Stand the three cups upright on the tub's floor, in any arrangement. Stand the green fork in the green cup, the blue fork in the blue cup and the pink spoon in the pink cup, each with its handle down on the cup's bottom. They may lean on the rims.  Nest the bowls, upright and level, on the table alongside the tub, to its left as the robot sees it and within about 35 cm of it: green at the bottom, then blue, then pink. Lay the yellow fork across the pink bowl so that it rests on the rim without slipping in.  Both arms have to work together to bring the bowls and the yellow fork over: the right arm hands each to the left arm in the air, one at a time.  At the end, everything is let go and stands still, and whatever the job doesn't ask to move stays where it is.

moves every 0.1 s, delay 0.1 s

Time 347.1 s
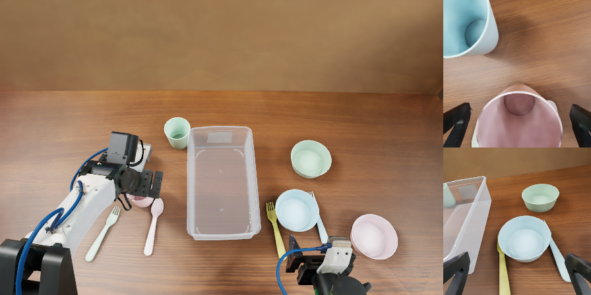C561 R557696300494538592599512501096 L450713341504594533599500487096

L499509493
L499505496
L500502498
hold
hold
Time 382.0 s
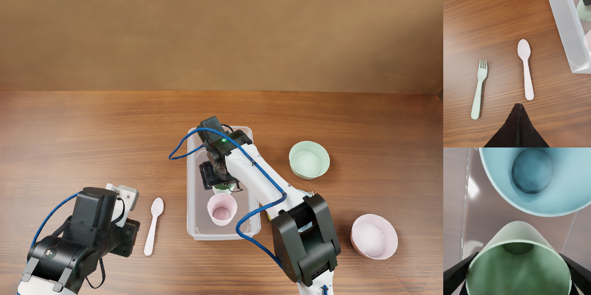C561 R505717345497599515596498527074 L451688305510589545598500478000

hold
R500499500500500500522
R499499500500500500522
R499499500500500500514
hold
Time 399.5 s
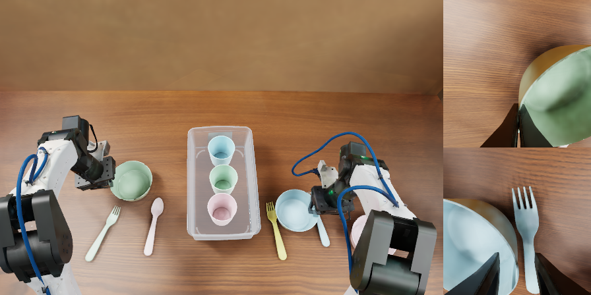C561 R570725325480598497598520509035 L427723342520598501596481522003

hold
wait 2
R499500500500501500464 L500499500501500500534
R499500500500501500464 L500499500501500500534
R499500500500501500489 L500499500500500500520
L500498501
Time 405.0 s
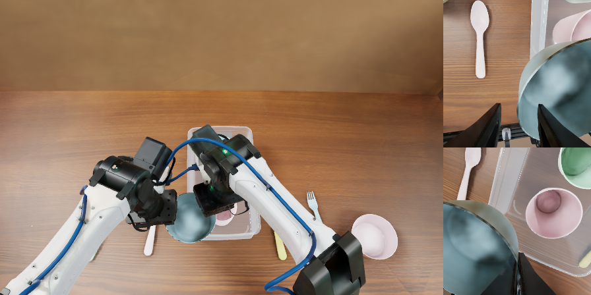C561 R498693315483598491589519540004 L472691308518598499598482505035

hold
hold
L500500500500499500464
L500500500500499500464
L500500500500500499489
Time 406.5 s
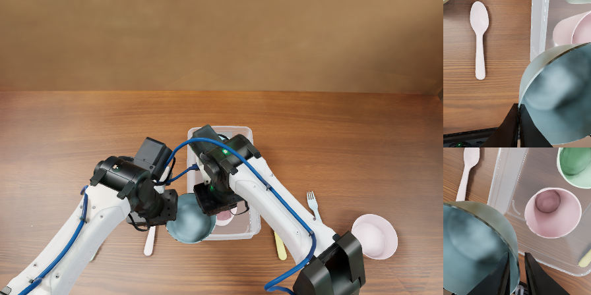C561 R499693315483598491590519540026 L472691308518598499598482505003

L500498501
L500498501
L500498501
R504485505501501501500 L500498501
R508471509502502502500 L500498501
R530465506503502502500 L500498501
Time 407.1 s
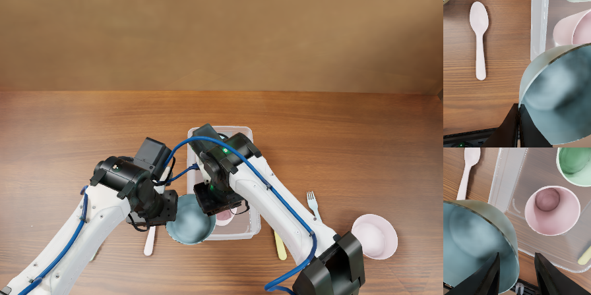C561 R499690314483598491590519540035 L472691308518598499598482504003

R553467502502503502500 L500498501
R571474497502503501500 L485498511500497500498
R577477494504501502500 L471498522500495500498
R578490491503499502500 L453499537501494499498
R578502491501498501500 L444502546501497499498
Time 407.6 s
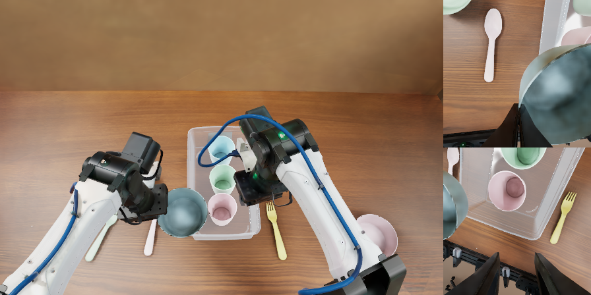C561 R523680316482598494592519534035 L465691313517598501598483513003

R576513491499498500500 L439510549500499499498
R574518490499497501500 L440516550500501498498
R573523490499496501500 L443525547500501498498
R572525490500496501500 L444530546501501497498
R571527492502495501500 L459527537501503497498
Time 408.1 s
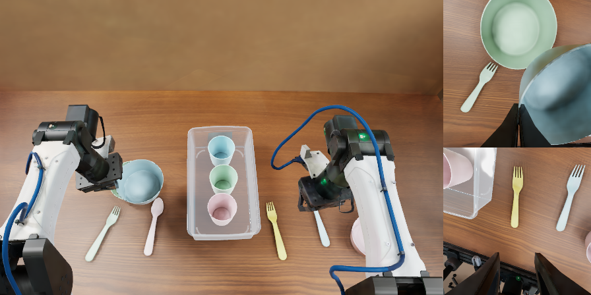C561 R556686314482598491594520528035 L437698332517599500595483525003

R571528491502495500500 L473522534502504498498
R570531491500496500500 L491511522503506498498
R570535490498496500500 L499503515504505498498
R570537490498496501500 L502499509503504498498
R570535490498496501500 L502499509503503499498
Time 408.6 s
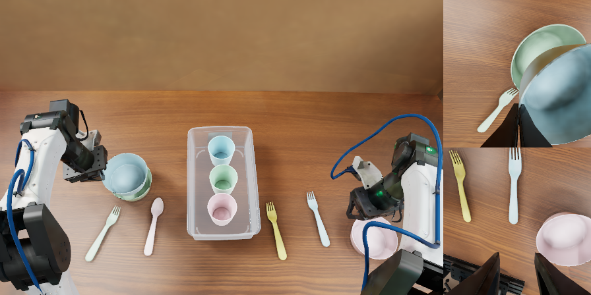C561 R587697313481598494595520526035 L427705340518598499595483525003

R569532492500496500500 L502500508503503499498
R570528495501497499500 L502501507502503499498
R556522498501496499500 L502501506
R542518500501496499500 L502501504
R523510501502496499500 L501501502
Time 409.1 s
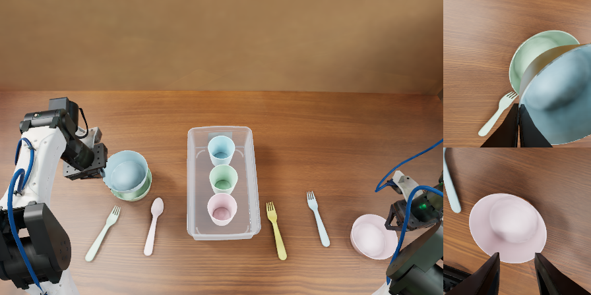C561 R613709310480598492594522525035 L427705342519598500596482522003

R512504501502497499500
R507501499
R505502499
R505503498
R505502498
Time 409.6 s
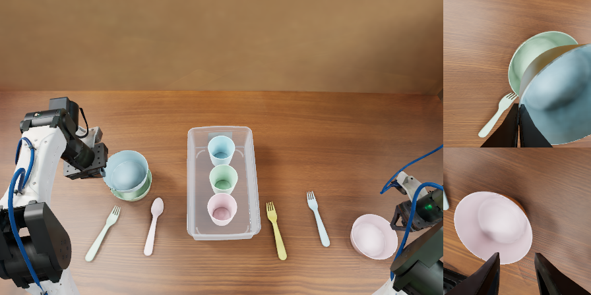C561 R617710311481598492593521529035 L427705342519598500596481522003

R503502498
R502502499
R501502500
R500502499
hold
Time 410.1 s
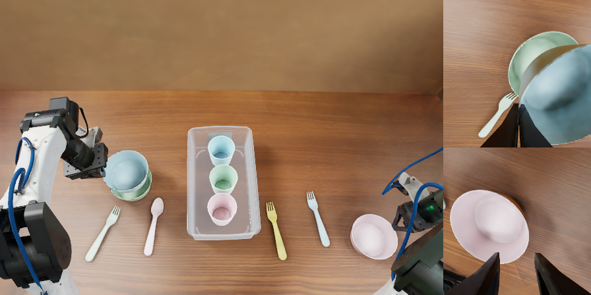C561 R618711311481598493594520529035 L427705342519598500596481522003

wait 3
R501514499 L500512500
R504527498 L500525501
R500533494498501502500 L501534495
R495533492497501504500 L502538487494499499498
R493526494497500503500 L502534487494499499498
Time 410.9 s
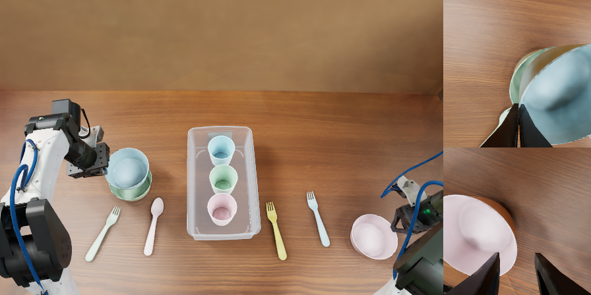C561 R620718311482598495594518528035 L427710346518598505596481521003

R493522497498499502500 L502528488495499499498
R494514497 L502520488495499499498
R493508497 L502513488495499499498
R494504497 L502509489496499499498
R494503498 L501508490497499499498
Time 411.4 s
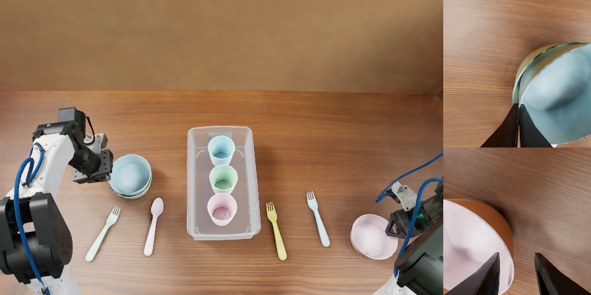C561 R619724310481598494594520528035 L427717345519598504596481521003

R494503498 L501508490496499499498
R495503498 L502507489496499499498
R496502499 L501505492497499499498
R497501500 L501503493
L500501497
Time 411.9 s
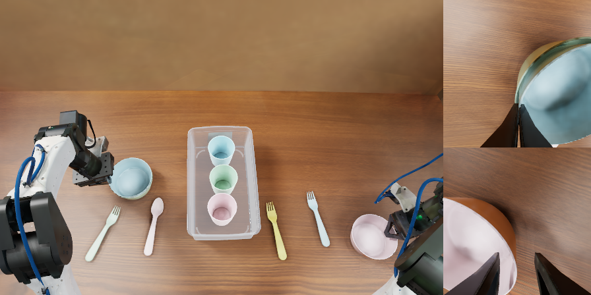C561 R619725310481598493594521528035 L427719343519598502596481522003

L500500498
hold
hold
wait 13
R500500500500500500464 L499499500500500500534
R500500500500500500464 L499499500500500500534
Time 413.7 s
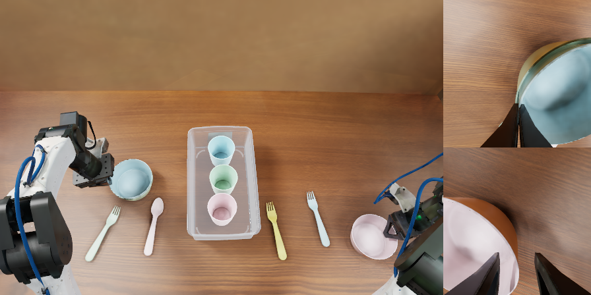C561 R618725310480598492594521528023 L427719342520598501596481522009

R501500500500500500489 L499499501501500500520
hold
hold
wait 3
R503482503502500498497 L497479502503500501500
R506464507504500497497 L494459505505500502500
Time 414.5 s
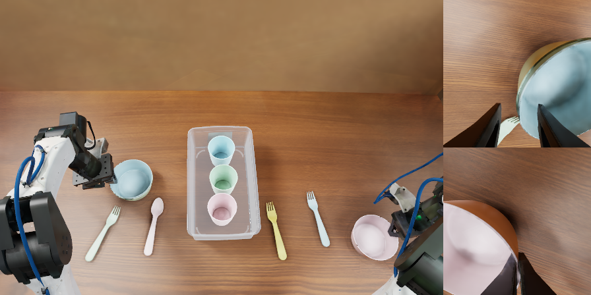C561 R618725309480598492594521528004 L427719342520598501595480523035

R486452505504500497497 L517451494505504501500
R467445504504499497497 L541450485506508501500
R444445500504500497497 L561457472504510501500
R433451497503502498497 L572468463501511500500
R427458494503504500497 L569474461500509500500
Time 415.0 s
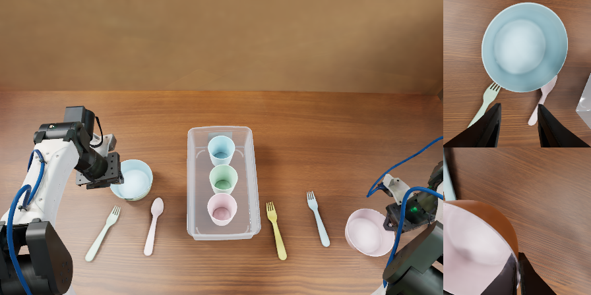C561 R606710310482598492593519533004 L440702335520598503597480514035

R426462493502506501497 L566475460499507500500
R424466492502508501497 L566474461499507500500
R423469491502509502497 L565473461499506501500
R421475490502509502497 L566471463501506500500
R421479489502510503497 L567466467503505500500
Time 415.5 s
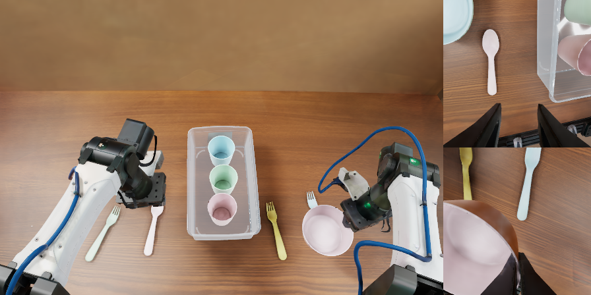C561 R575697308484598493592517536004 L469691317521598498598479498035

R420484488501511503497 L566466470503505500500
R420487488500512503497 L565469472502504501500
R421492488498512503497 L549479478500501502500
R423496490498513503497 L536490485499499504500
R440498493498514502497 L519500495499497505500
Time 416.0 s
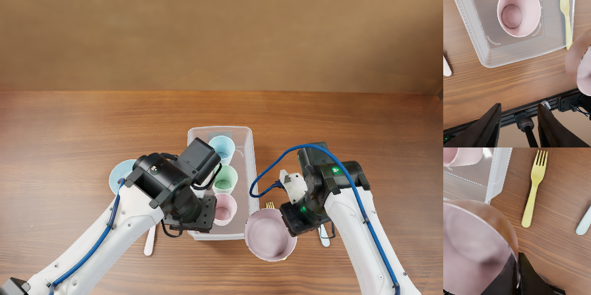C561 R541693304484598493591517536004 L495679301523597495596477487035

R456499496497514502497 L510503502501497504500
R477499500498513501497 L505502505502498503500
R488496503500510502497 L504501505502499503500
R494493504501507502497 L504501504
R495493504502504502497 L504501505
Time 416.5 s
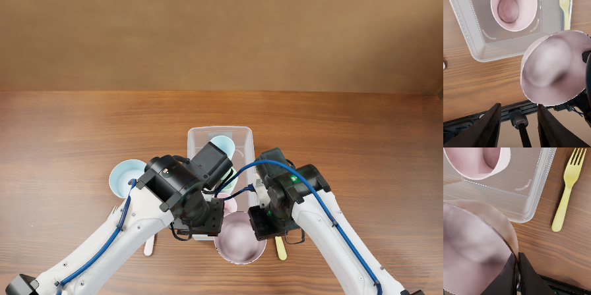C561 R527695302484598492595518527004 L497679300521598494597478490035

R495493504502503502497 L504502504
R495493504502502503497 L502502503
R496493504502502502497 L501501502
R497494503
R498496502
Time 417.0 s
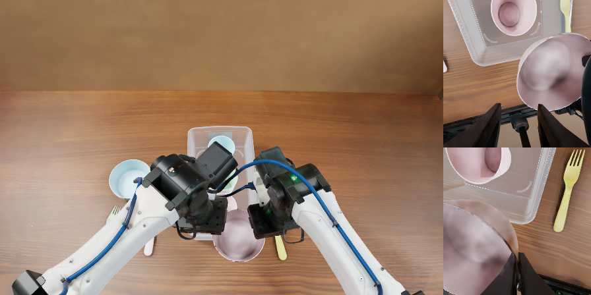C561 R527694302483598493595518524004 L498680301519598496598481490035

R499498500
hold
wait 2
L502511500501501499500
L504522500
L502528498
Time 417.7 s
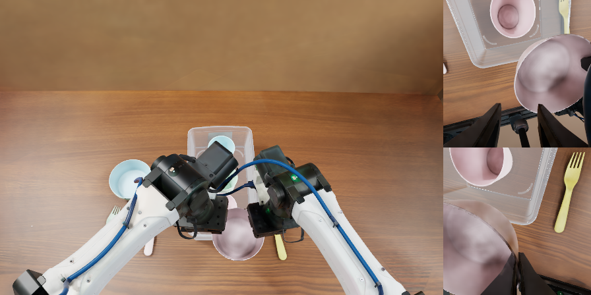C561 R526693303482598493595519523004 L499681302520598497597480489035

L499526496
L498521498
L497520499
L497514498
L496509498
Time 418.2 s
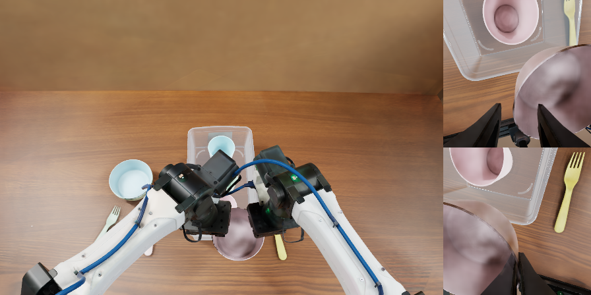C561 R526693303482598493595519524004 L500689302520598497597480489035

L496507498
L496506498
L496506498
L496506498
L497504498
L498501499
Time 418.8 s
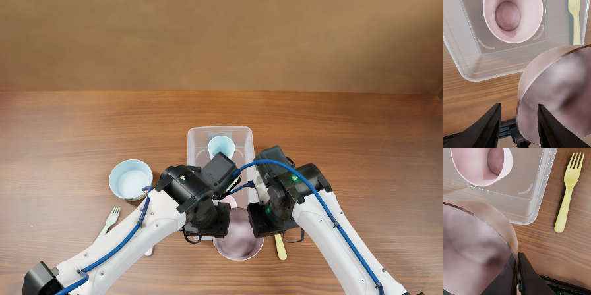C561 R526693303482598494595519524004 L500691302519598496598481489035

hold
hold
L500498499
L500498499
L500497500
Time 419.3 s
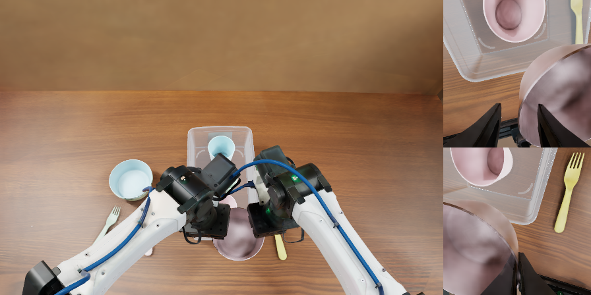C561 R526693303482598494595519524004 L499692302518598495598481489035

L500497500
L501497500
L501498500
hold
L500499500501500499465
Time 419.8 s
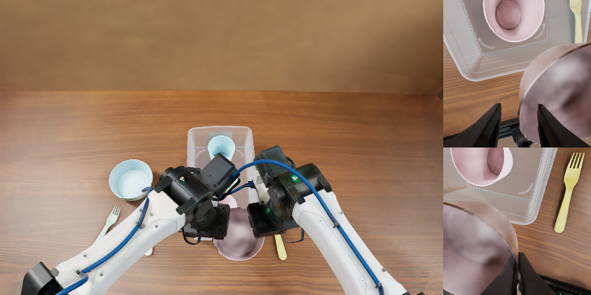C561 R526693303482598494595519524004 L499692302519598496597481488035

L500499500501500499465
L500500500500500500489
hold
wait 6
R500501500500499500535
R500501501500499500535
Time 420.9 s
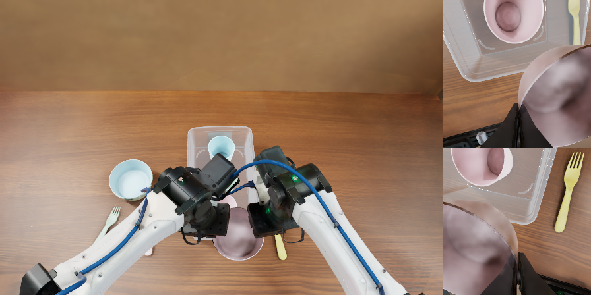C561 R526693303482598494595519523011 L500691302519598497597480489003

R500501500500500500520
hold
hold
hold
R505486505501501501500
R509471509502502501500
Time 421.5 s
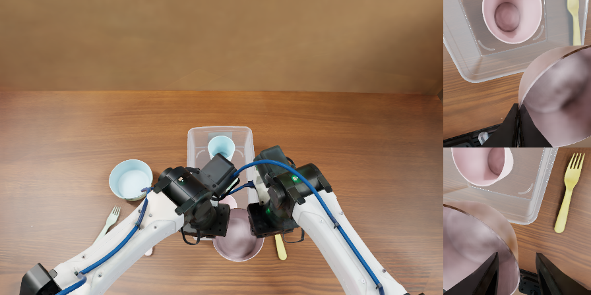C561 R526693303482598494595519524037 L500691302519598497597480487003

R526467523498501502500
R542474535494500503500
R544516533487498504500 L485500509500496500498
R535551524483494505500 L470500519500494500498
R522571511482493506500 L448501530500492500498
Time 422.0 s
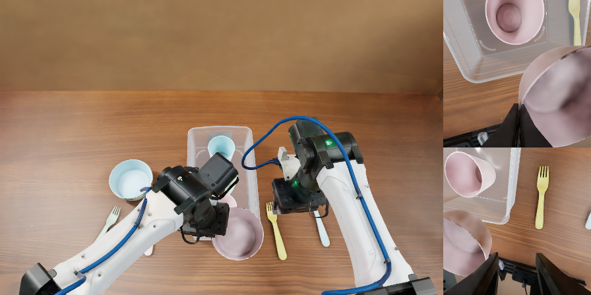C561 R539686313480597488596522518037 L498691304519598497598480490003

R514578504484494506500 L434500533500493500498
R506564498487494506500 L427500533500494500498
R502549495489495505500 L428497533500496498498
R500528495492497504500 L430498533501497498498
R501515495494499503500 L433499537502498497498
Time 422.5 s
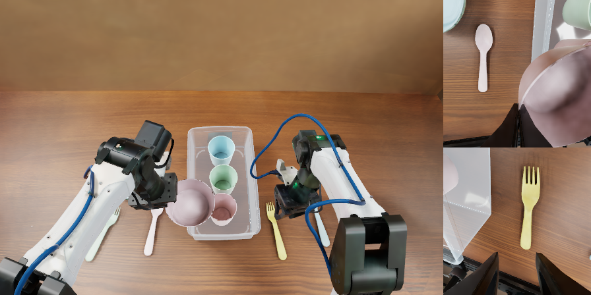C561 R543711316477593471593530521037 L468692319517598499598483510003

R502508496496500502500 L435506540501498498498
R502506496497501501500 L434513539500498498498
R502507496496501501500 L436519538501498498498
R502507496496502501500 L438523537501497498498
R502506496497501501500 L454521531
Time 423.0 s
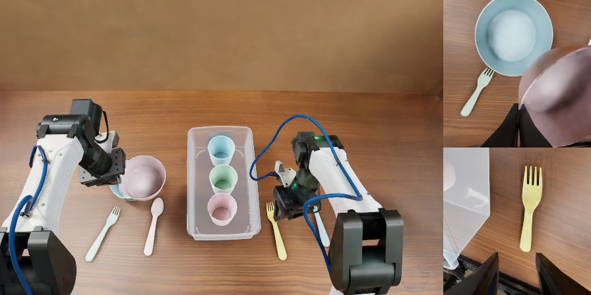C561 R543713315476592469592532522037 L438697335518598500596483522003

R502504497 L469519525502501498498
R501501498 L487510516502503498498
R500501499 L495503511503503498498
L499499508503502498498
L499498506503502498498
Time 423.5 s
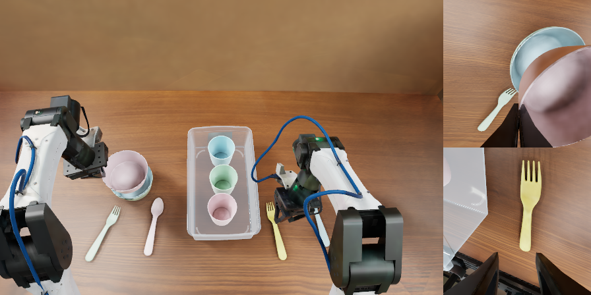C561 R544714314475591467592533521037 L427703341518598498596483524003

L499499506503501498498
L499499506503501498498
L499499505
L500500503
hold
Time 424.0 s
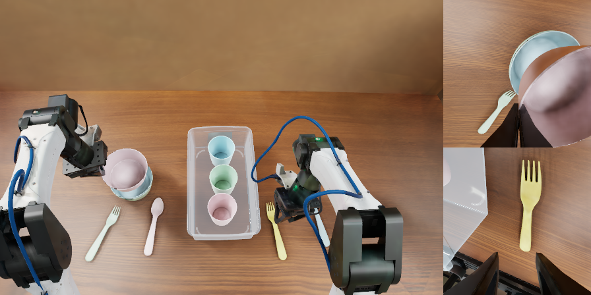C561 R544714314475591467592533521037 L427703342519598501596481523003

hold
hold
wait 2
R498511498500500500492 L499513500
R497522496499500500492 L499526500
R492531494498499500500 L500535495497500500498
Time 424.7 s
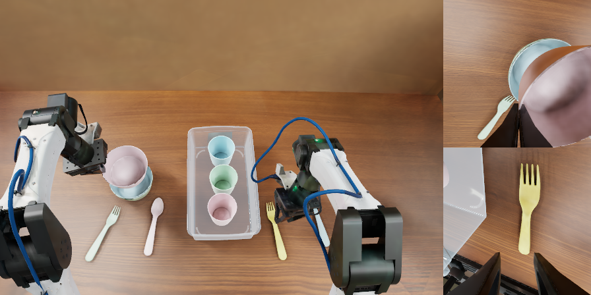C561 R544717314475591468592533521032 L427704345519598505596480522003

R488535493 L502538489494500499498
R489529494 L502532489495500499498
R491521494 L502527489495500500498
R496515498 L502519489495500500498
R500513500499502499500 L501513490496500500498
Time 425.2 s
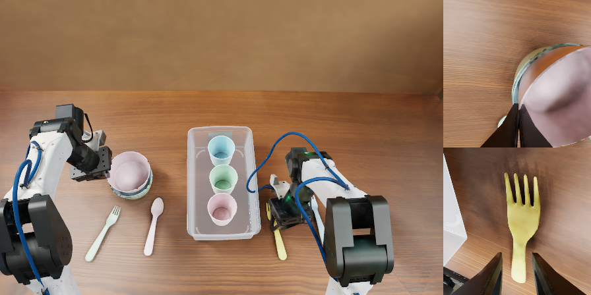C561 R542729313475591467592533522030 L427714345520598504596480522003

R500508499 L501509491497500500498
R499507499 L501507491497500500498
R499507498 L501507491497500500498
R499507498 L501506491497500500498
R499507498 L500504494
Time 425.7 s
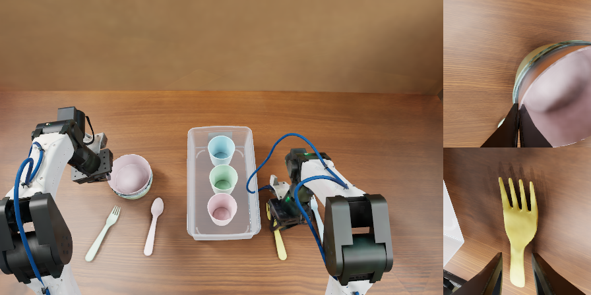C561 R542730313475591467592533521030 L427717344520598502595480522003

R498507498 L500501496
R498507498 L500501497
R499507498
R499507498
R499507498 L499498500
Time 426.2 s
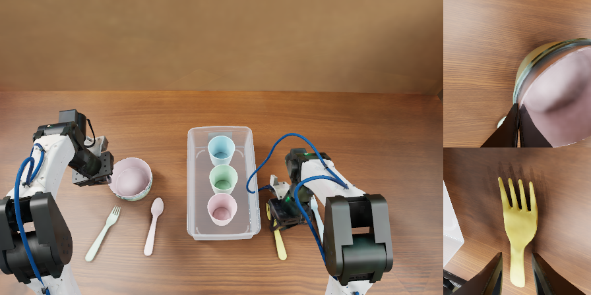C561 R542730313475591467592533521030 L427718343520598501595480522003

R499507498 L499498500
R499507498 L499498500
R499507498
R499507498
R498507498
R498507498
R499507498
R499507498
R499507498
R499507498
R499507498
R499507498
R499507498
R498507498
R498507498
R499507498499501500470 L500498501500500500538
R499507498499501500470 L500499501500500500538
R499505497498500499490 L500499501500500500522
R499504497498500499490
R500504497499500499490
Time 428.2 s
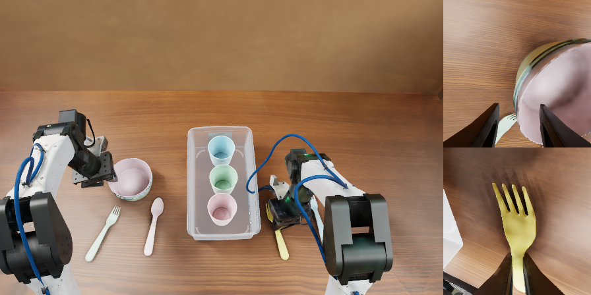C561 R542731313474591468592533521011 L427718343520598501595480522039

R500504497 L500499502
R500504497 L500499502
R500504497 L500499502
R499489503501501500490 L497478504504500501500
R499473508504501500490 L494458507507500501500
R497452515504504500490 L518448494518507502500
R495432523506507500490 L544450481527514502500
R488423535508512500490 L564457462532520501500
R482423539507516500490 L575467457532523501500
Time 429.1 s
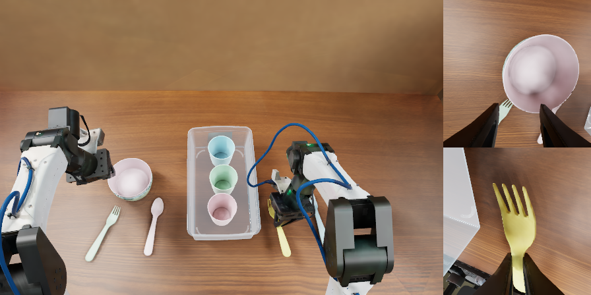C561 R542720315474590465593533516011 L433700340517596523597480511039

R465433539506521500490 L574476454532523500500
R449442536504523501490 L573480454532522500500
R433463526500524501490 L572492454532521501500
R425478520498525502490 L570502455533519502500
R421487514497526501490 L552521463523512504500
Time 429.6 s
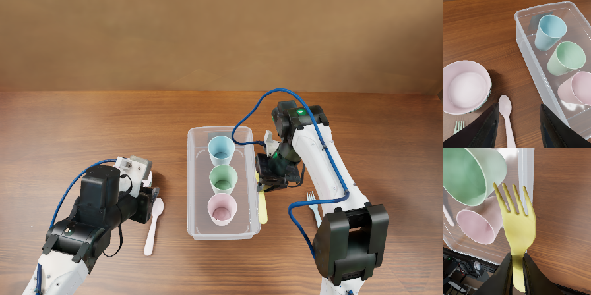C561 R525698329468592478594533498011 L467683324534567566593488465039

R420489515498526501490 L533533472514506506500
R421488507498527501490 L512531487504499506500
R423489501497527501490 L501524494499497505500
R442492491496524500490 L497513499499497502500
R460496486495521499490 L499512498
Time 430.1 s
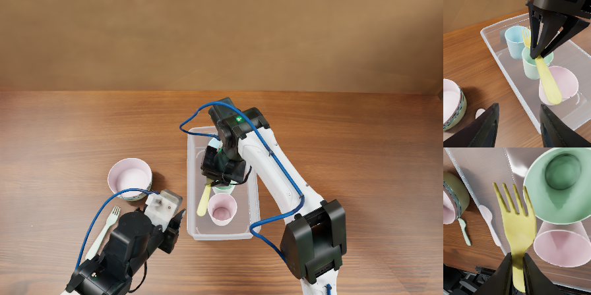C561 R493698332462592486591534475011 L479687316539554575589499454039

R482496490496516498490 L501513497
R494494493497511498490 L501512497497500501500
R498490498501507499490 L502511497
R499489499502504500490 L502508498
R499488499503502500490 L501507499
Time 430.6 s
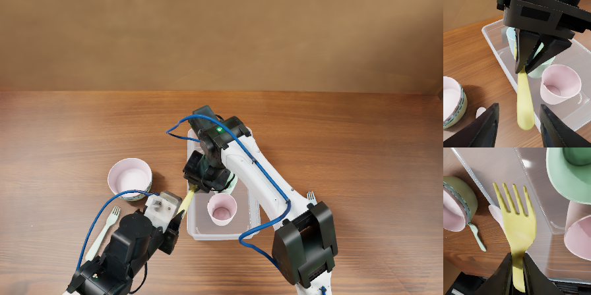C561 R486700330461591486586530459011 L478689315538555575589499455039

R499487499503501500490 L501503500
R499487499504500500490
R499487500504500500490
R500488500503500501490
R500493501
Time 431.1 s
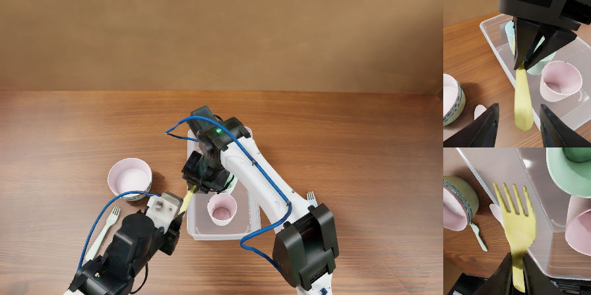C561 R486698329461591488586531459011 L478690315538556574589499455039

R500497501
hold
hold
L507504506500498501500
L514508513499497501500
L511511517499496501500
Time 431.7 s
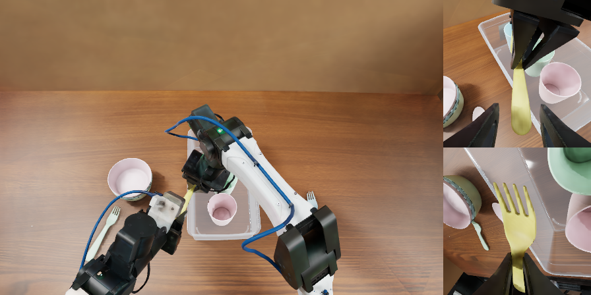C561 R486697329461591489585532459011 L480691316538556573589499455039

L505505520501496500500
L504498520502497499500
L504498518502498499500
R501502500 L504493515502498499500
L501488512503498498500
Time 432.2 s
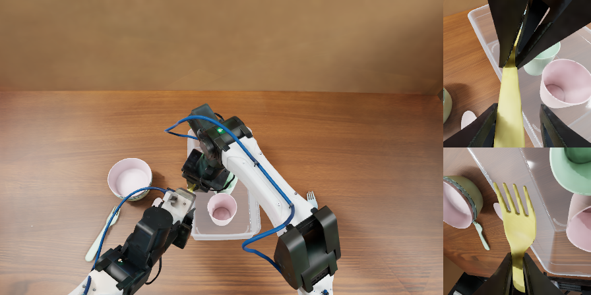C561 R486696329461591490585532459011 L484699320535559572590500456040

R501502500 L500485510503498498500
R501502500 L500485510503498498500
R501502500 L500486509503498498500
L500486509503498498500
L499490507502498499500
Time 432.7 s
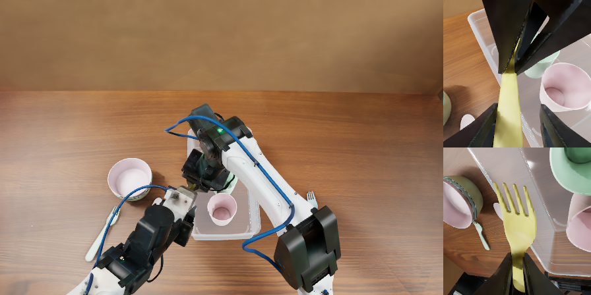C561 R486696329461591490585532459011 L484698321536558573590500456040

L498494505
L498497503
hold
hold
hold
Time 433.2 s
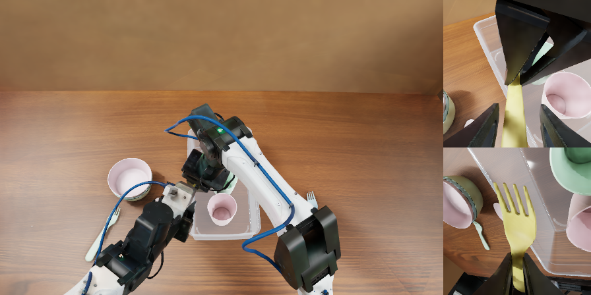C561 R486696329461591490585532459011 L484695323535557575591499458040

hold
hold
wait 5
L500501500500500500460
L500500500500500500460
L501500499500501500483
